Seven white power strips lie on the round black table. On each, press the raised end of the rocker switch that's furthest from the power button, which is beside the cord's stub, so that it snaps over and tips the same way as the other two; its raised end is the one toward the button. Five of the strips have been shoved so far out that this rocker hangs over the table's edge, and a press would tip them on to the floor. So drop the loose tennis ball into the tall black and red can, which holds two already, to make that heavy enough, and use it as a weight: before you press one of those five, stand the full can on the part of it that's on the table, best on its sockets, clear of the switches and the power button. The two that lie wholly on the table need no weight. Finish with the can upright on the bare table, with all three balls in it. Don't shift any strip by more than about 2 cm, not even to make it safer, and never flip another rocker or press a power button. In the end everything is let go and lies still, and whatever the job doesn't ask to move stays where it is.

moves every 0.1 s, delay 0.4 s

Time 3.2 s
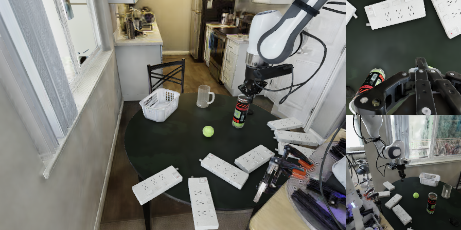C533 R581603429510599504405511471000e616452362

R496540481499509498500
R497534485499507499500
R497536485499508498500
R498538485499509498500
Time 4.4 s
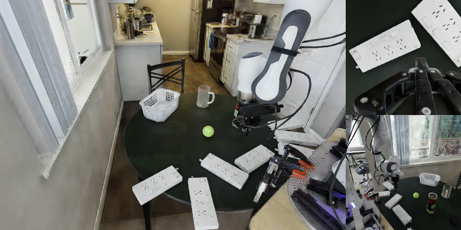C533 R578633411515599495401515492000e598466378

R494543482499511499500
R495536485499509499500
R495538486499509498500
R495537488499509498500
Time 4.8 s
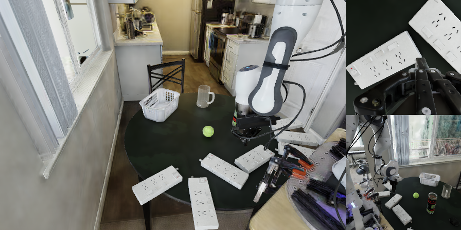C533 R578644406517598492401517499000e591474383

R494536489499508499500
R494533490499508499500
R495528492499507499500
R496524495500506500500
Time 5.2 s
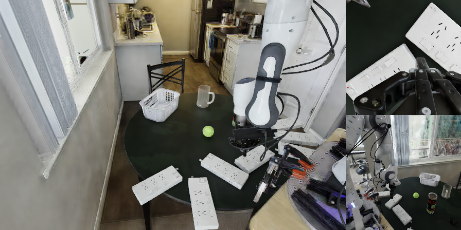C533 R578655401518598488402519507000e585484387

R496520497500504500500
R497516499500504500500
R497514499500504500500
R496512499500504500500
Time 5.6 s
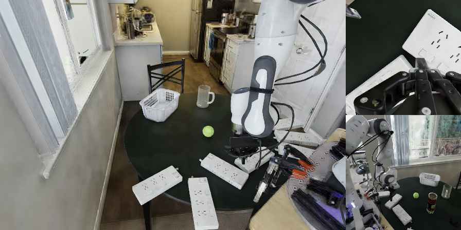C533 R577663398518597486403520512000e582491389

R496512499500503500500
R497512499500503500500
R497510499500503500500
R497507499500503501500
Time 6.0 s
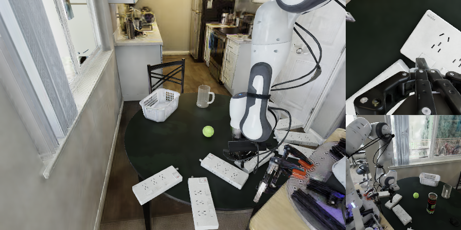C533 R577667397518597485403520514000e580496391

R497504499
R498502500
R498501500
R498501500
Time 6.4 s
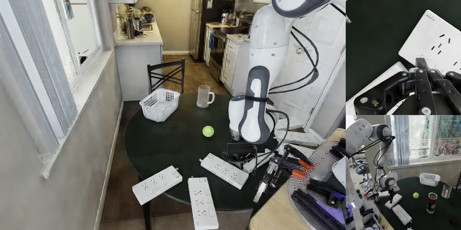C533 R577670397519597485403521514000e579498391

hold
hold
hold
hold
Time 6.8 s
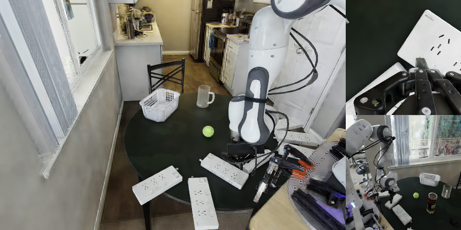C533 R577671397518597485403520515000e579499392

hold
hold
hold
R498501501
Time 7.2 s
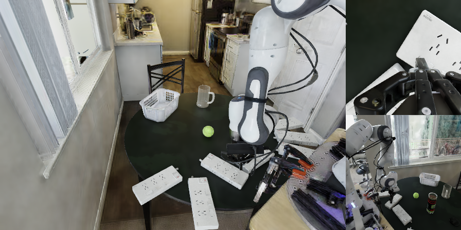C533 R576671397517597485403520517000e579499392

R496503502
R494505504
R494506504501499500500
R495506503
R497505502
R498503501
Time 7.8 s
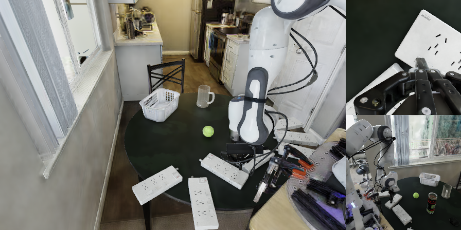C533 R576671397517597485403519517000e579500392

hold
hold
hold
hold
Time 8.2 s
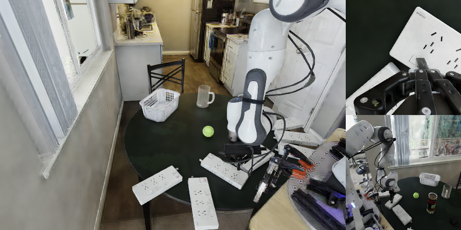C533 R574673398516598485403519517000e579501393

hold
hold
R502503501
R503506502
R503507502
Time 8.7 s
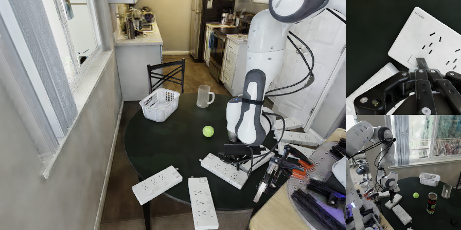C533 R574673398516598485403519516000e579502392

R502509502
R502510502
R501510502
R501507502
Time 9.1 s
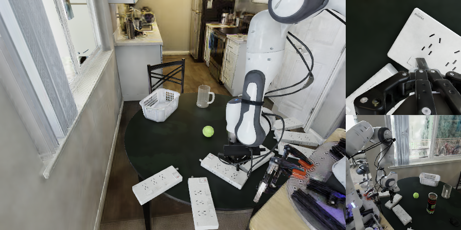C533 R573674398517598485403519516000e578502392

R501505502
R501503502
R501503502
R501503502
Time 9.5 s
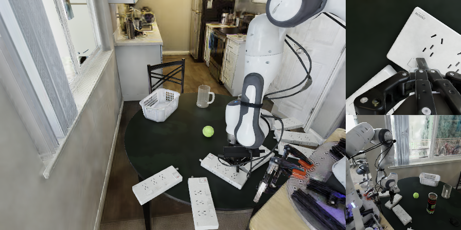C533 R574676398517597485403519516000e578504392

R501503502
R501503502
R501503502
R501503501
R501503501
R501503501
R501503501
R501503501
R501496501499504500500
R501489501499508501500
R503478502499516502500
R505467501498521504500
R508462501497525506500
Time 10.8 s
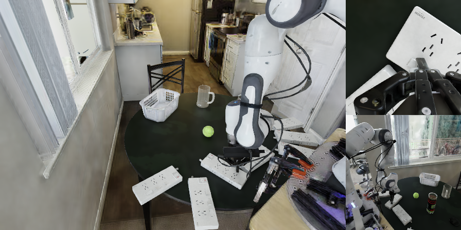C533 R574676398517597485403519516000e578505393

R512459501497526507500
R517463502498527507500
R520467502498527507500
R523474502498527506500
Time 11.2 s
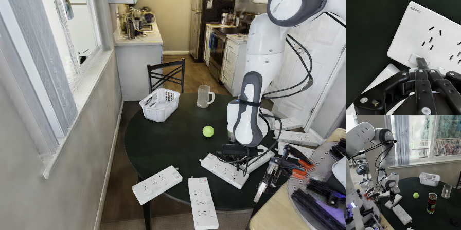C533 R575675400514598484407519530000e581503395

R524478503499527506500
R524481505499527506500
R524482506499526507500
R522485505499526507500
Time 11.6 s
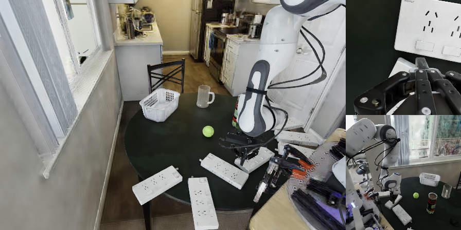C533 R580669403504598481417514554000e593499402

R520489505500527507500
R515496503500525506500
R509500500500521506500
R504503499500517505500
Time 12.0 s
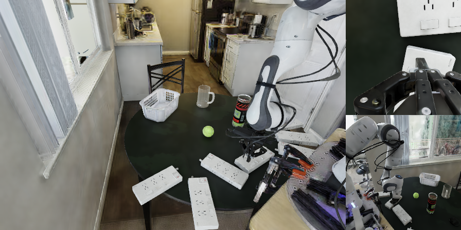C533 R589668407495598481434511574000e608498409

R499501498500513505500
R496501499500510504500
R494500501500508504500
R493501502501507503500
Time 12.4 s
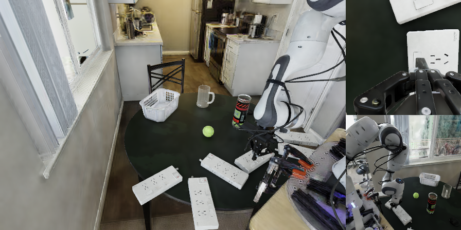C533 R596669409486598484453508588000e623501413

R493502503501507503500
R493502502501507503500
R493499502500505503500
R494496502500503503500
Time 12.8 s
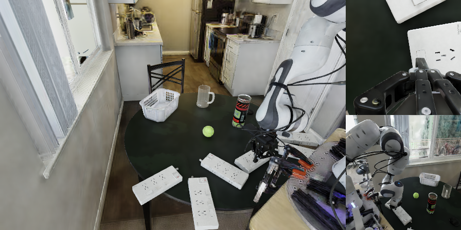C533 R597672409483597486463507593000e628506415

R494493503500502503500
R493491503500502503500
R493491503500501503500
R493491502500501503500
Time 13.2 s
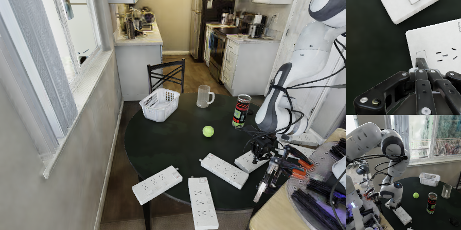C533 R597674408482598487467507594000e630509416

R495491502
R498493501
R501494499
R502495498
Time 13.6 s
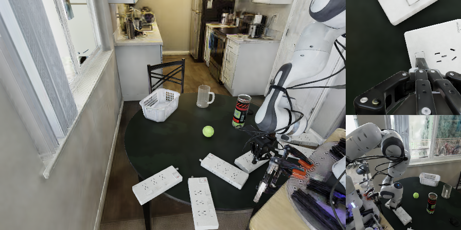C533 R596674409481597487468506594000e631509416

R502495497
R501496498
R501497499
R501498499
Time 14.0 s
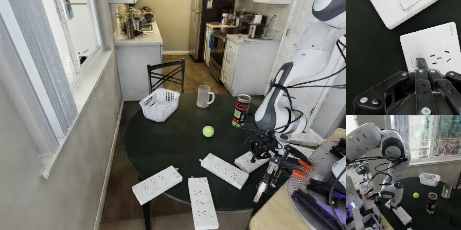C533 R595673410479597488470506595000e633509416

hold
hold
hold
hold
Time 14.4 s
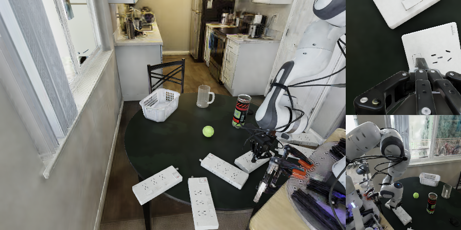C533 R595672409479597487469506595000e633508416

hold
R500504500
R501508501
R501511501
R501514501499501499500
R501514501
R500516501
R500518502
R500518502
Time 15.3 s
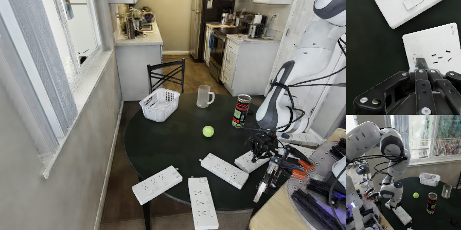C533 R596672409479597487468506595000e633508416

R499516502
R499514502
R499512502
R499511502
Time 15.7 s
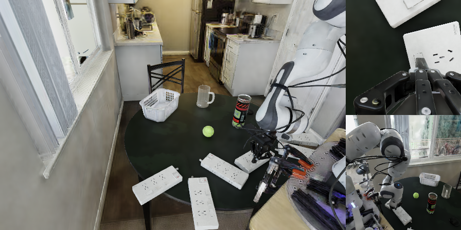C533 R596673409479597487468506595000e633509416

R499511502
R499510501
R500508500
R500505500
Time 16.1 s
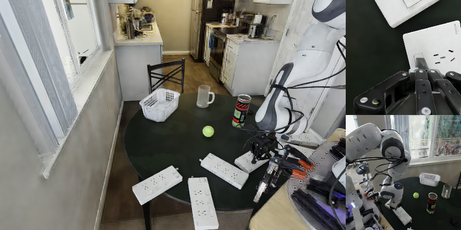C533 R596674409479597487469506595000e633510417

R500503500
R500503500
R500503500
R500503500
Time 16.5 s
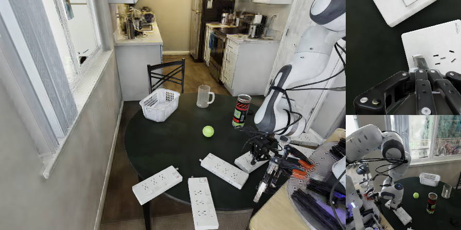C533 R596676409480597487468506595000e632512417

R500503500
R500503500
R500503500
R500503500
R500503500
R500503500
R500491500500498499500
R500478500501495499500
R493461510502488498500
R487444519503482497500
R481446528504480496540
R479453533504481495540
R478464534504482495540
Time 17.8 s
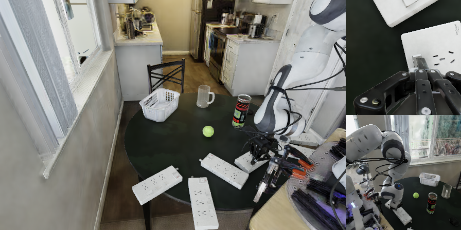C533 R595675410480597487466506594000e630510416

R486476524503487496540
R485484526503488497540
R485488529502488498540
R482489535502487498540
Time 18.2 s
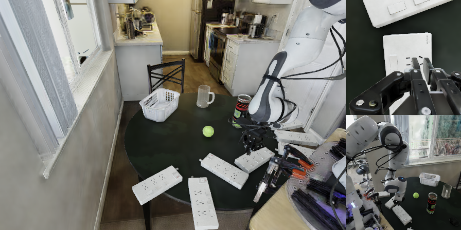C533 R588665419485598487450503586016e621499412

R485489530502489499539
R482488532503488498529
R481488532503487498520
R478488536503486498511
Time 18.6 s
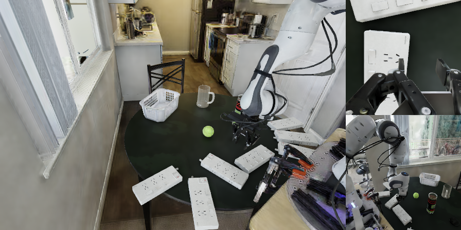C533 R582662427489599488439502579053e612494408

R482490529502489498500
R481491530502488498500
R480492532503487498500
R478493537503486498500
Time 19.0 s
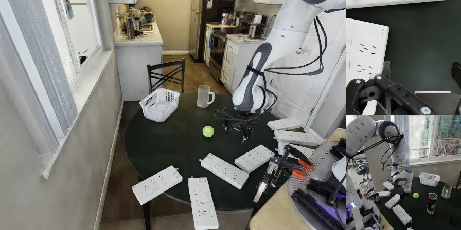C533 R575660437491599490429501571086e606494407

R482496530502489499500
R481498531502488499500
R480499533502487498500
R477499538503486498500
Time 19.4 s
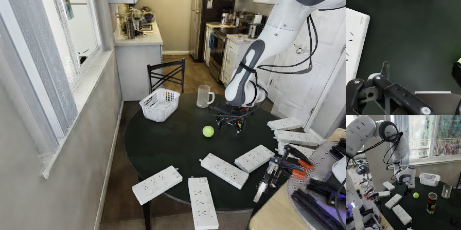C533 R568658446494600492421500561087e602495405

R481499531503489498500
R481502530503489499500
R482504529502488499500
R483505529502488498500
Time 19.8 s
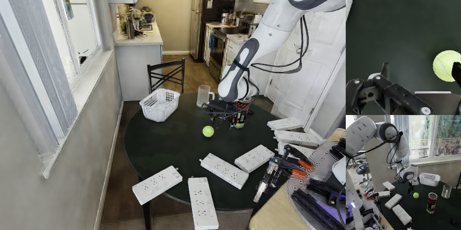C533 R561656457497600494413500550087e598497404

R485505527502489498500
R489505522502492499500
R493509515501494499500
R497511511501495500500
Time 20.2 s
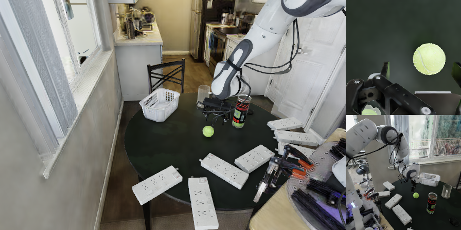C533 R555656464498600497409500541087e596501405

R499512508501496500500
R500512507501496500500
R499511506501497500500
R499510506501497500500
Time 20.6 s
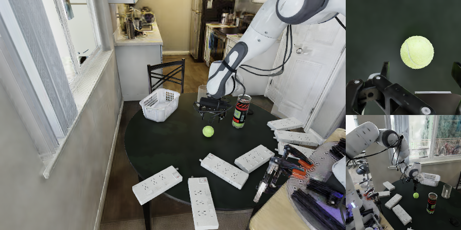C533 R551657470500600499405500532087e594506405

R499509506501497500500
R499506506
R500503505
R501501504
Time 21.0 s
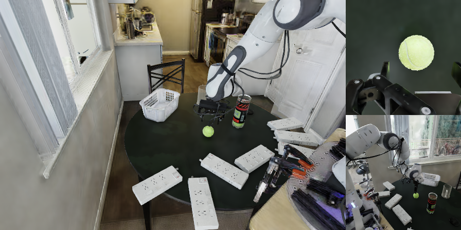C533 R551661470500600499404500529087e593510406

R501500503
R502499503
R502499502
R502499502
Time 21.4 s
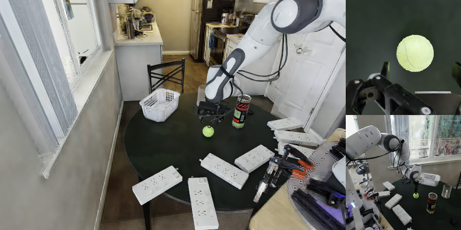C533 R550663471500600499404500528087e593512406

hold
hold
hold
R500509500
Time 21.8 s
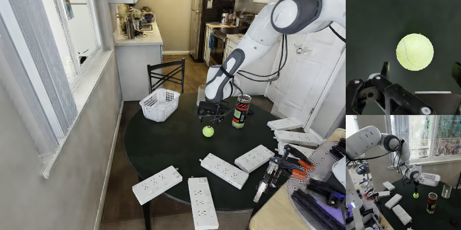C533 R550663472500600500404500527087e593512406

R500519500
R499532501
R499541502
R498543503
R497542505
R496529506
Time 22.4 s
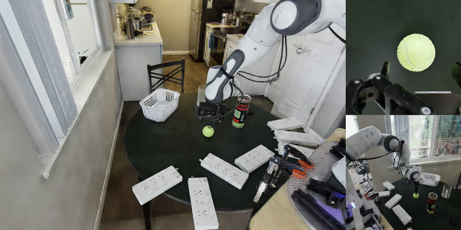C533 R551664471501600499404501527087e593514407

R495517507
R495508507
R495502506
R496500504502500501460
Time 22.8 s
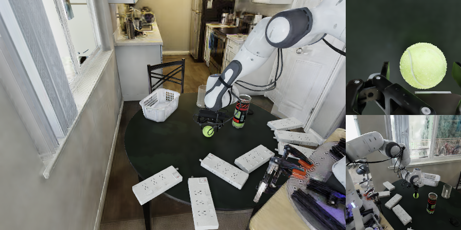C533 R552677471501600498404502527087e592523408

R497500502501500501460
R498501501501500501460
R499502500501500501460
R499502500501501500460
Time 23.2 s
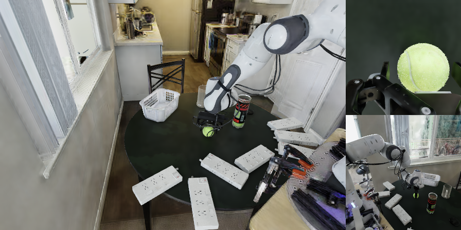C533 R551678472501600499404501527084e592527408

R500502499500501500460
R500502498500501500460
R500502498500501500460
R500502498
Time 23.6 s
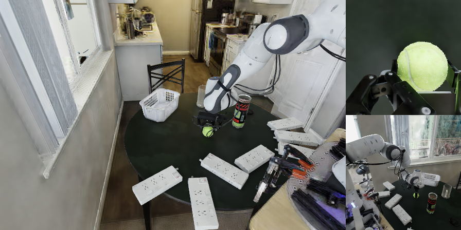C533 R550678472500600500404500527064e592527408

R500501498
hold
hold
R500490498
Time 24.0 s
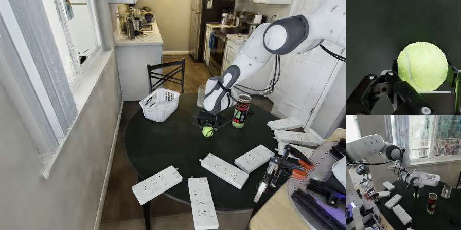C533 R550678473500600500404500527064e592527408

R500478498
R503456500500498500490
R507435501499496500490
R516418503499490500490
R517429499498491499490
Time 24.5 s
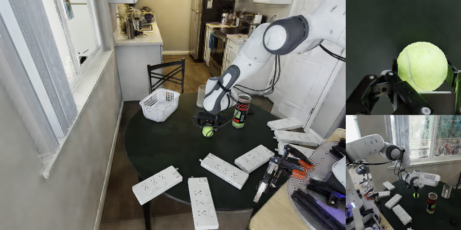C533 R550678473500600500404500527064e592526407

R525426497497488499490
R530426495496485498490
R533420495496482498490
R526435493496485498490
